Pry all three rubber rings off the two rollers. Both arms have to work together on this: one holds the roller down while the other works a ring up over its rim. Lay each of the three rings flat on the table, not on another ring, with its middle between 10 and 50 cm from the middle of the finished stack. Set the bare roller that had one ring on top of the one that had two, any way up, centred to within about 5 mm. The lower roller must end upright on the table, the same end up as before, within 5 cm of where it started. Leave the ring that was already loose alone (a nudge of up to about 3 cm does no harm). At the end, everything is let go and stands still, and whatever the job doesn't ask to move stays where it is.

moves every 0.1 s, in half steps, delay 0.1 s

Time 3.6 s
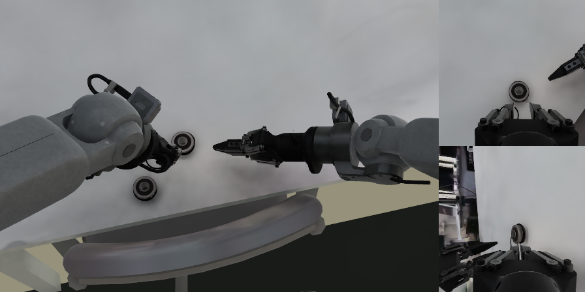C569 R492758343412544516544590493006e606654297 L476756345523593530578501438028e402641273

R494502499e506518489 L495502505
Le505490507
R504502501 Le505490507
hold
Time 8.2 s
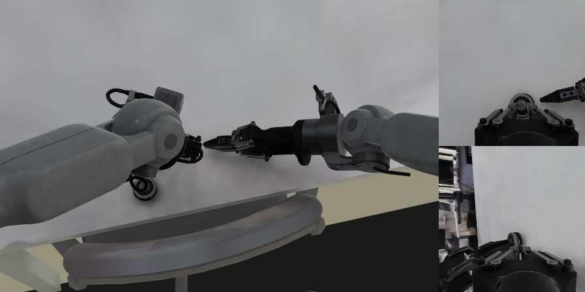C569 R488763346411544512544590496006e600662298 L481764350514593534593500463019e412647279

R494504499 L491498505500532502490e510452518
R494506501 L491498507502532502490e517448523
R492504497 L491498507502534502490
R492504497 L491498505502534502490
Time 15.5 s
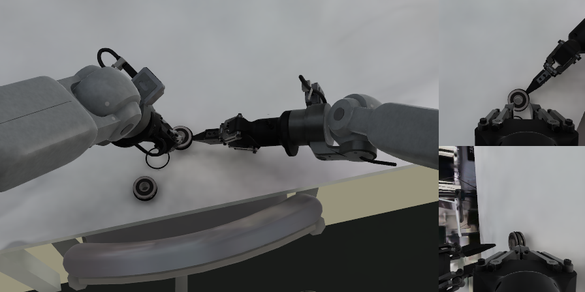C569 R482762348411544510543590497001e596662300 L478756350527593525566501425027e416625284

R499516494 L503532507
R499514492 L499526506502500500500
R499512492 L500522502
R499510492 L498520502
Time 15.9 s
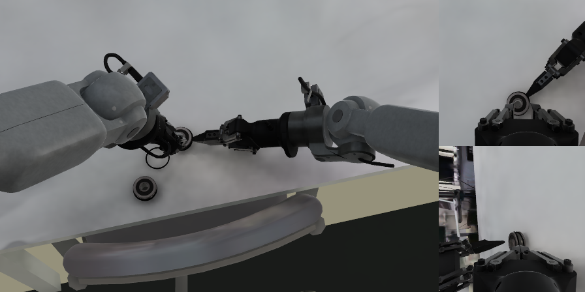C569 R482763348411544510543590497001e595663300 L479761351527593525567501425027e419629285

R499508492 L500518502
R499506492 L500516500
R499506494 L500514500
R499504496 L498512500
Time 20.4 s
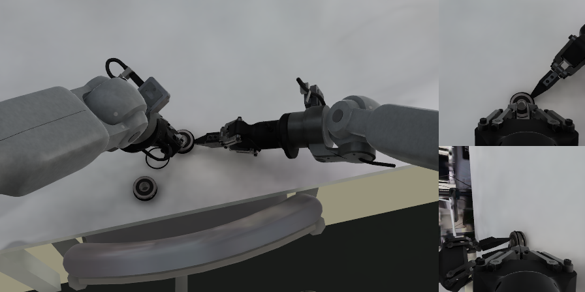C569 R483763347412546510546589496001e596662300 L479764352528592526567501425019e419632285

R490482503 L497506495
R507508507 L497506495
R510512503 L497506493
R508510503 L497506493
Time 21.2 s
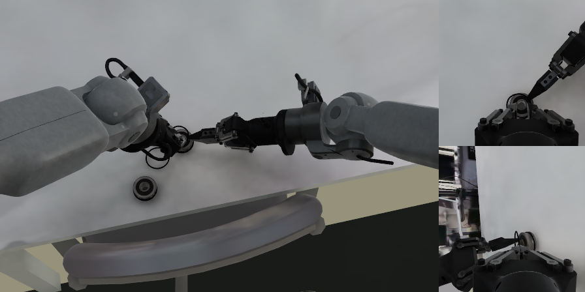C569 R481760348410544510543590497001e596662300 L479764352528592526567501425019e419632285

R503504496 L497506493
L497506493
L497506493
L497506493
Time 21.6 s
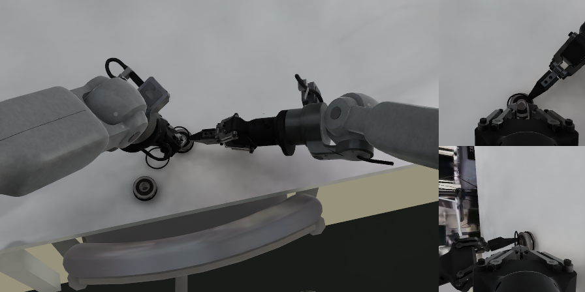C569 R481760348411544509544590497001e596662300 L479764352528592526567501425019e419632285

L497506493
L497506493
L499506494
L499506494
R502498500 L497504493498500502514
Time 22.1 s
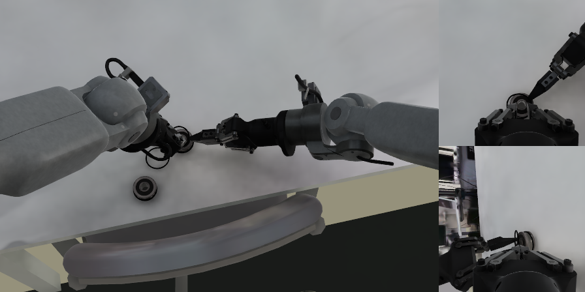C569 R481760348411544509544590497001e596662300 L479764352528592526567501425019e419632285

R504498501 L497502493498500502510
R504498501 L497498495498500502507
R500496502 L494496497
R498496502 L494480497
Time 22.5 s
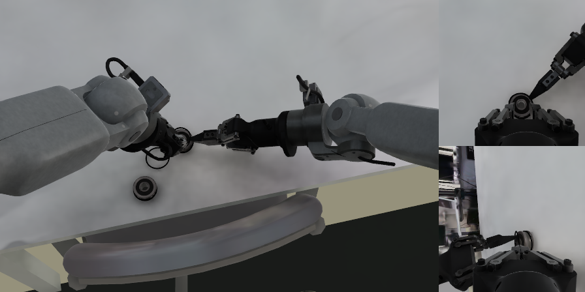C569 R482761347411544509544590496001e596662300 L479764352527593526567501425027e419632285

R498494502 L496462499
R497494504 L499468504
R497494504 L501470504
R497492504 L498470498
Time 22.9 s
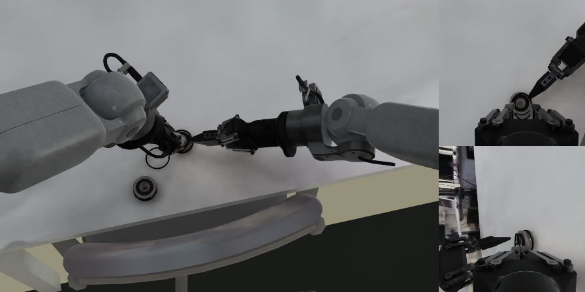C569 R481760347411544509544590497001e597661300 L479760350527593524566500425027e417628285

R497492504 L498468502
R499490504 L496474501
R499490504 L494478499
R499488504 L492480499
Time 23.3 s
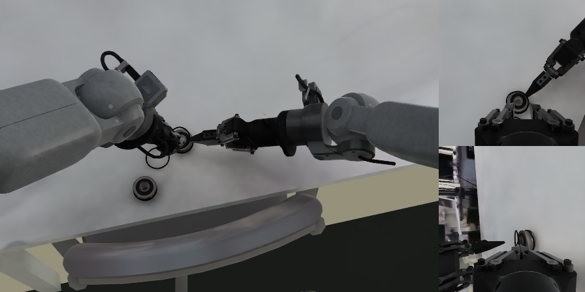C569 R481759347411544509544590497001e597661300 L478756349527593524566500425027e416626284

R497490504 L496484501
R499488504 L495488503
R499484504 L495490503
R501484504 L495490505
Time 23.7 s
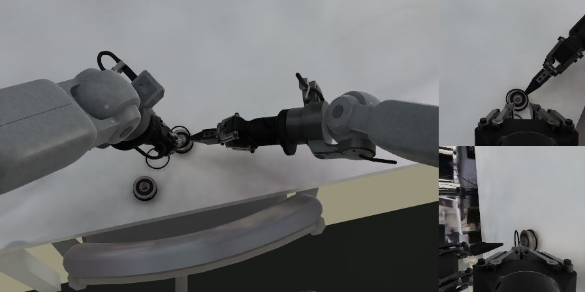C569 R481758347411544509544590497001e598660300 L477754349527593524566500425027e415624283

R499488504 L497490506e506484503
R499494504 L497492506e506484503
R499496504 L499492506
R499496504 L501494504
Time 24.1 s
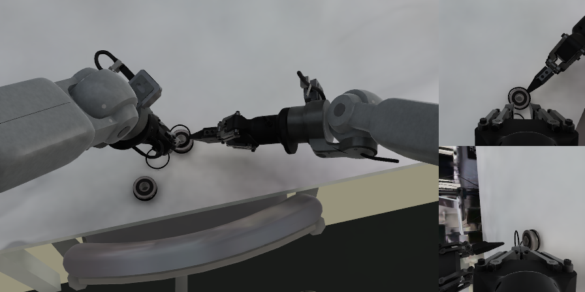C569 R482757347411544509544590497001e599659300 L477754349527593525567501425027e415623283

R499496504 L501492504
R499496504 L501494504
R499496504 L502496502
hold
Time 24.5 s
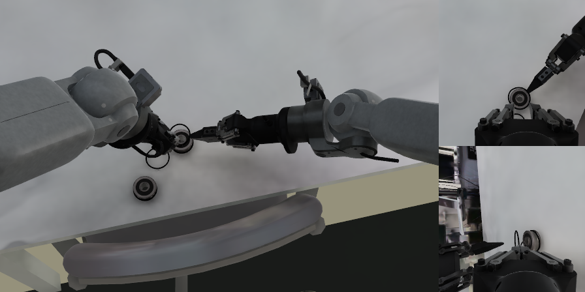C569 R481756347411544509544590497001e599659300 L477754349527593525567501425027e415622283

hold
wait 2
R517496496
R535492495
R557496494
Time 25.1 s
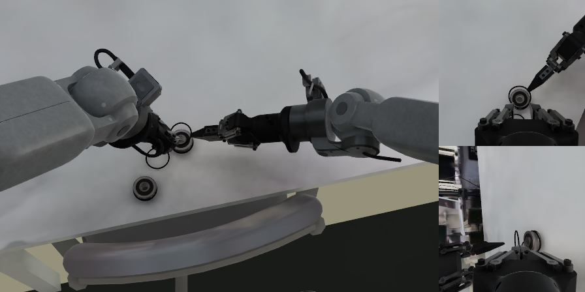C569 R484755347410543510543590497001e601658299 L477753349527593525567501425027e415622283

R572500490
R562504493
R562508493 L507518507
R564510489 L514536514
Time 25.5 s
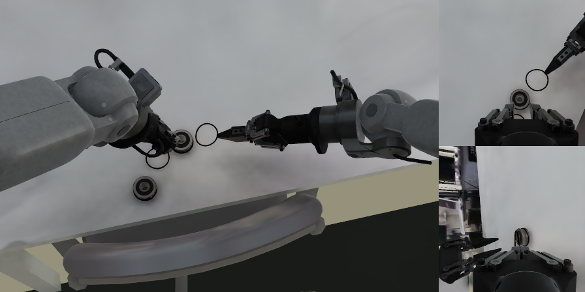C569 R496754346410543509543590497001e607656296 L477754350527593525567501425027e416623284

R560516493 L512538512
R562526491 L503530508
R564534489 L499526510
R558534490e500500500 L499522506
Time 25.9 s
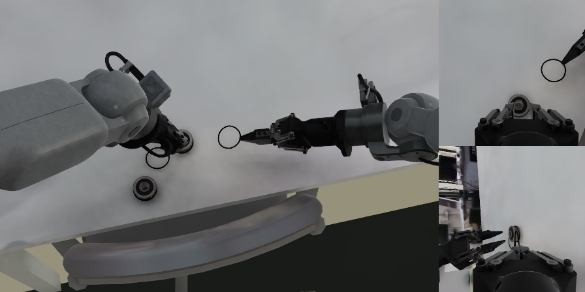C569 R508757345410543509543590497001e610655294 L480760352527593525567500425027e419628286

R544536490e493502505 L498518502
R533536493 L496516501
R521534495 L494516501
R512532490 L494514501
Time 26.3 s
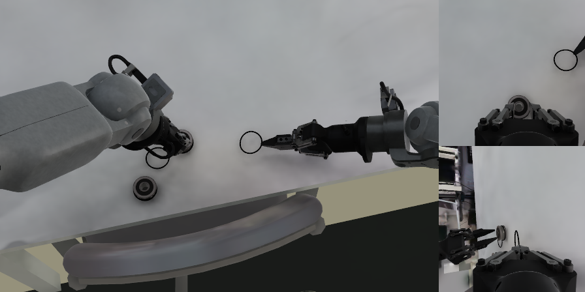C569 R516763345410543510543590497001e610656294 L480763352527593525567500425027e420630286

R501520492498498500514 L494514501e493518495
R499510492498498500513 L494514499e493518495
R507506493498500500510 L494508499500500500481
R514504490e497490506 L492506499500500500481
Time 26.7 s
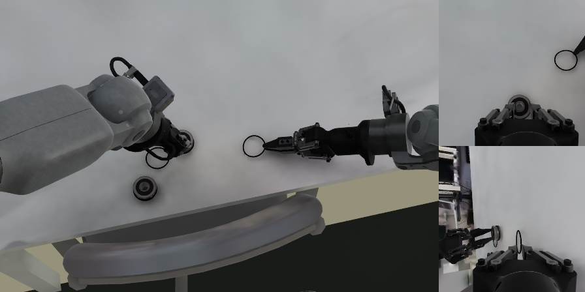C569 R516764345410543510543590496012e609657294 L481764352527593525566501425021e420632286

R518494490e503480507 L494506499500498500488
R513484494 L492506499500498500491
R477484503502498500495 L492508499500500500491
R451498505500500498495 L492508497500500502491
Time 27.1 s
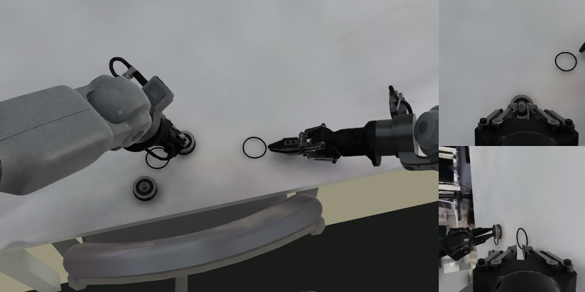C569 R518763344411544510544590496011e609655295 L481764352528592526566500425018e420633286

R425500501 L492508497
R415496502 L494508497
R429496502 L495508495
R433500502 L494508497
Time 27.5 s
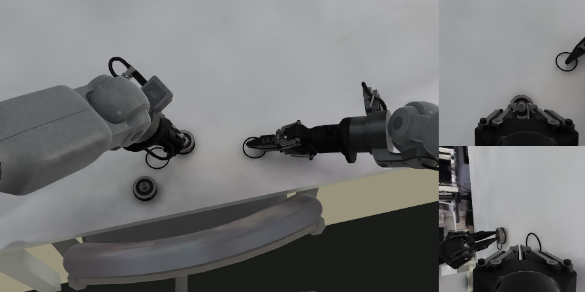C569 R505763346411544510544590495007e605656298 L480764352528592526566501425018e420633286

R435502503 L494508497
R439502501 L495508495
R458504498 L495508495
R468506499 L495508495
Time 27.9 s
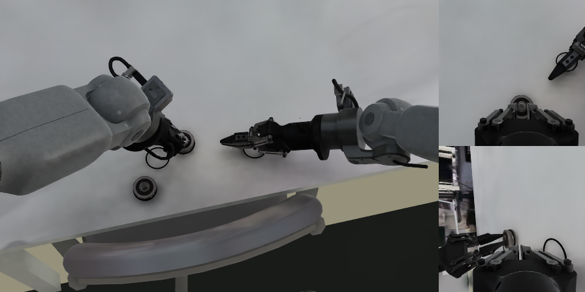C569 R494763347411544510544590496007e600658300 L480764352528592526566501425018e420633286

R470508500 L495508495
R470508498 L495508495
R476506497 L495508495
R480506497 L495508495
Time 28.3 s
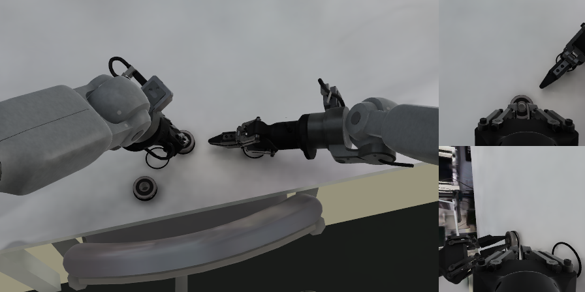C569 R490763347411544510544590496007e597659301 L480764352528592526566501425018e420633286

R486506498 L495508495
R486506498 L495508495
R484506498e495516495 L495508495
R482506497e495518493 L495508495
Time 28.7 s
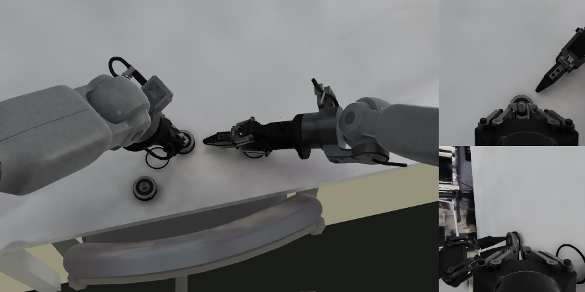C569 R487764348411544510544590496007e595660301 L480764352528592526566501425018e420633286

R488506496 L495508495
R495506495 L495508495
R497504493 L495508495
R497504493 L495508495
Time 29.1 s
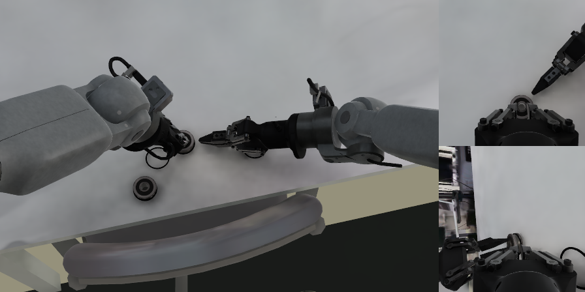C569 R486764348411544510544590496007e595661301 L480764352528592526566501425018e420633286

R497504493 L495508495
R497504493 L495508495
R497504495 L495508495
R496502497 L495508495
L495508495
L495508495
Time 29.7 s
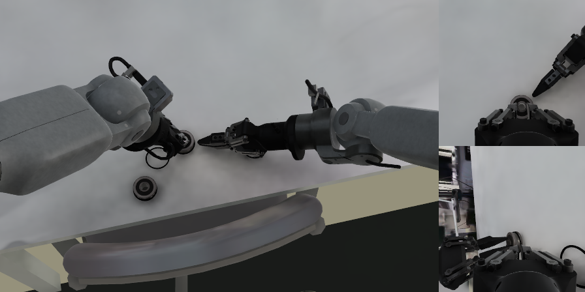C569 R486764347411544510544590496007e595662301 L480764352528592526566501425018e420633286

L495508495
L495508495
L495508495
L495508495
R498508500502498502500 L495508495
R494514499 L495508495
R492516497 L495508495
R490508497 L495508495
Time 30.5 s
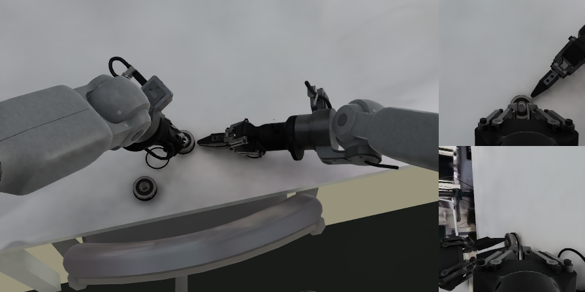C569 R485767347410543509543590497007e593663301 L480764352528592526566501425018e420633286

R492502501 L495508495
R492502501 L495508495
R494500501 L495508495
R494500499 L495508495
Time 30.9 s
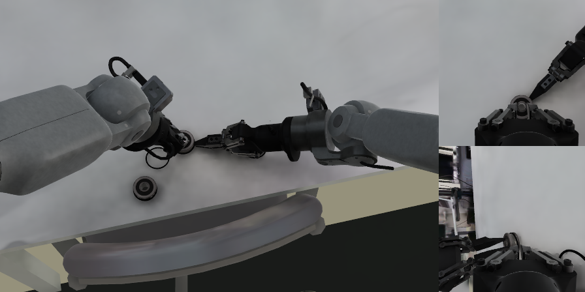C569 R484767348410543509543590497007e592664301 L480764353528592526566501425018e420633286

R494496499 L497506495
R492494499 L497506495
R492496499500500500493 L497506493
R492496499500500500493e505504495 L497506493
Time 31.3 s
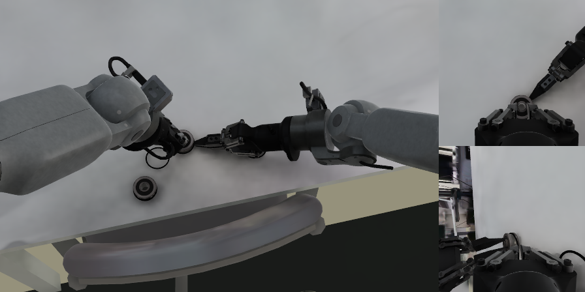C569 R483767348411544509544590497001e592664301 L480764353528593526566501425018e420633286

R494496499e505506495 L497506493
R498496498 L499506494
R498496498 L499506492
R505490497 L499506492
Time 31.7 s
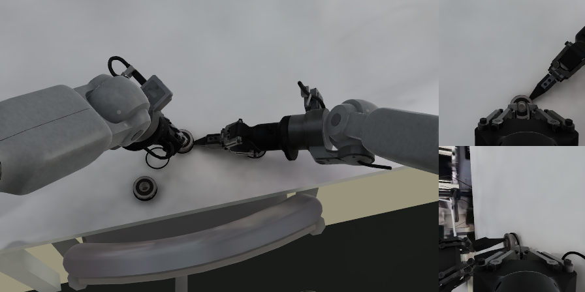C569 R483767348411544509544590497001e593664300 L480764353527593526567501425018e420633286

R513486496 L499506494
R512482500 L499506494
R510480501 L497506493
R502480502 L495506495
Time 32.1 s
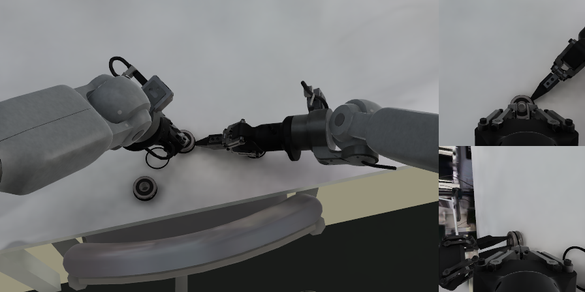C569 R484764347411544509544590497001e595663300 L481764353528593526566501425018e420633286

R495484503 L495506495
R493486505 L495506495
R495488505 L495506495
R499492508 L495504495498500500514
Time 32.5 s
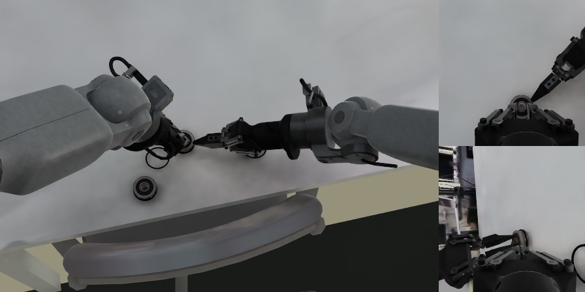C569 R482762346410543508543590497000e596662300 L481764353528592526566501425018e420633286

R503494508 L495502495498500500510
R503496507 L492498497500500502507
R501496506 L492496501
R501496508 L492480501
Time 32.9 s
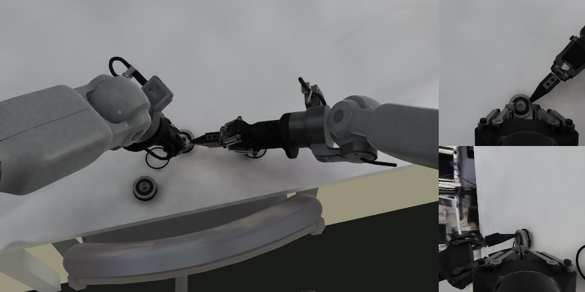C569 R482761346410543509543590497000e596661301 L480764352527593525566501425027e419632285

R501496508 L496462501
R499494508 L500454498
R497494506 L503460494e477476489
R495492505 L503468490
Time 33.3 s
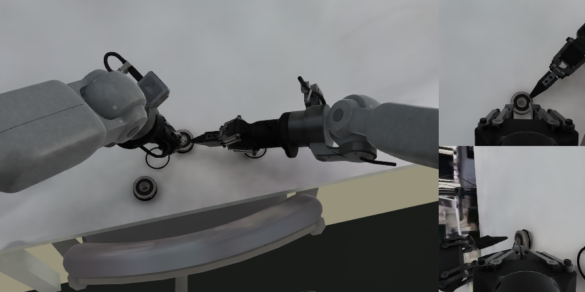C569 R482761347410544509543590497000e596661301 L478759350526593525567501425027e417628284

R497494506 L507478497
R499490506 L502478498
R499484506 L496476497
R503480507 L496478499
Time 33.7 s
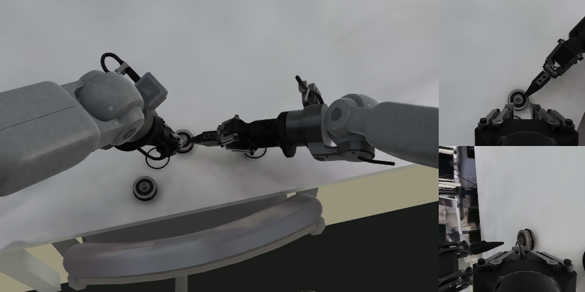C569 R481759346410544508543590497000e596660301 L477755349527593525566501425027e415626283

R507482509e517496492 L500484502e504478501
R509484509e517498492 L502488500e508478503
R507492505 L504490503
R506500501 L508492503
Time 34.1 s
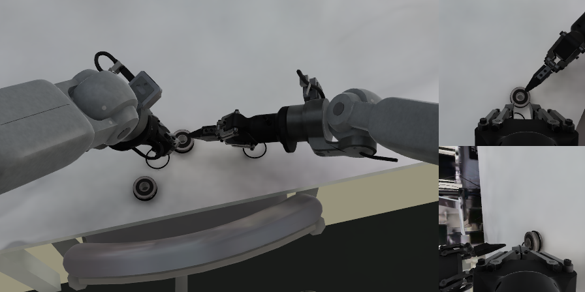C569 R481756348410543509543590497000e598659300 L476754348526593525567501425027e415623283

R504502501 L508492503
R504502501 L508492503
R504502501 L506494503
R504502501 L504496501
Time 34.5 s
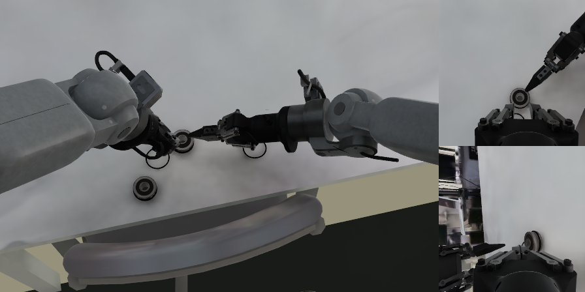C569 R481756348410543509543590497000e598659300 L477754349527593525566501425027e415623283

hold
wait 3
R508502499500500500514 L509522509
R512504498500500500508 L516538516
R512506500500500500505 L512536512
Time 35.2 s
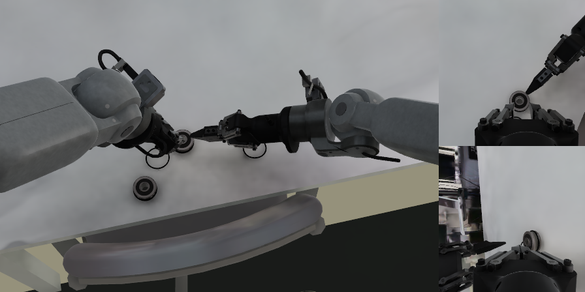C569 R483757348410543509543590497008e599659300 L480757350527593525566501425027e417625284

R512514500 L503528510
R514522500 L501528510
R508518497 L499520504
R503516494 L496514501
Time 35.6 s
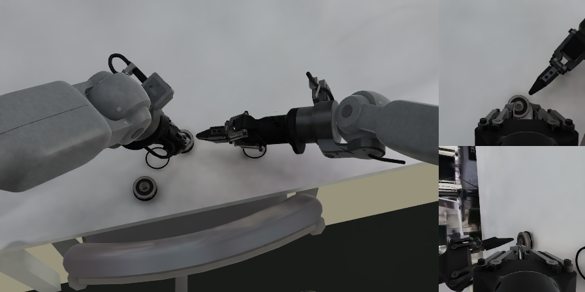C569 R485759348410543509543590497006e599661299 L481761351528593525566501425027e420629286

R500516498 L493512503
R503520496 L494512501
R501518496 L496512499
R498516498 L496512501
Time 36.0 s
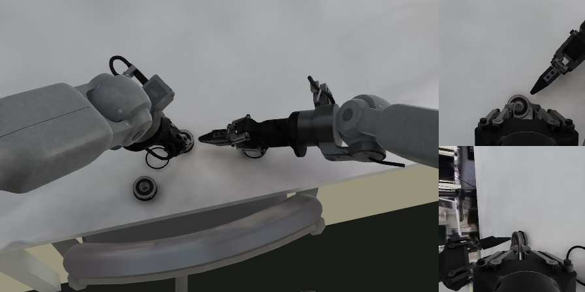C569 R486762348410543510543590497006e598662299 L481763352528593525566501425027e420631286

R498514498 L496512499e494516497
R498512498 L494512499e493516495
R498512498 L494512499
R498508498 L490510499498498500481
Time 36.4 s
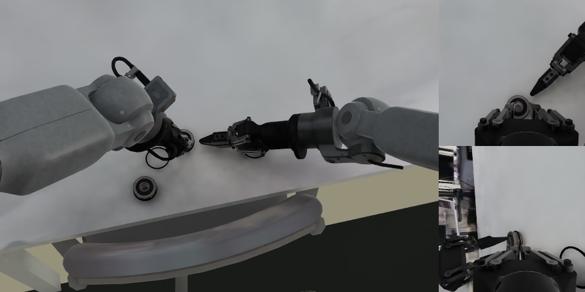C569 R486764348410543510543590497006e597663299 L481764352528593526566501425027e420632286

R496504497 L490510497498500500481
R496500497 L491510495498500502488
L492506499
L494504501
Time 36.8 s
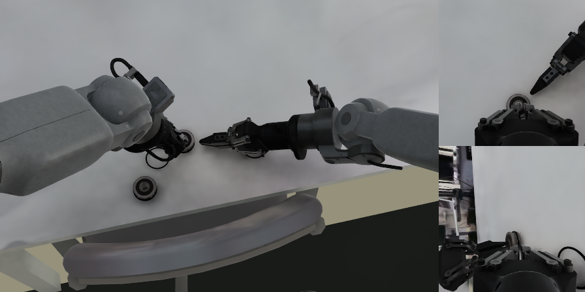C569 R486765348410543509543590497006e596664299 L481764351528593525566500425009e420633285

L496504501
L496502499
hold
hold
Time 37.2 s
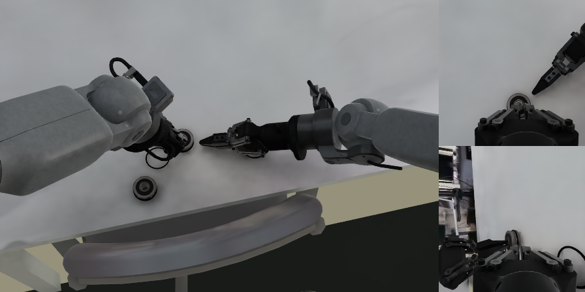C569 R486765347410544509543590497006e596664299 L480765352528593525566500425009e420633286

L498504498
L498506500
L498504498
L498504498
L499504496
L499504496
L498504498
L498504498
L498504498
L498504498
L498504498
L498504498
L498504498
L498504498
L498504498
L498498498
R500500502 L498492498
R501500504 L498486498
R501500504 L500482500
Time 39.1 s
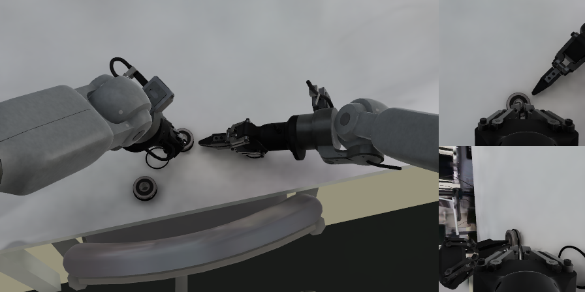C569 R486765347410543509543590497006e596664299 L480764351527593524566500425008e420633285

R501500504 L501482506502500498519
R501500504 L502486512502500498519
R501500504 L504492511502500498513
R501500504 L505496509
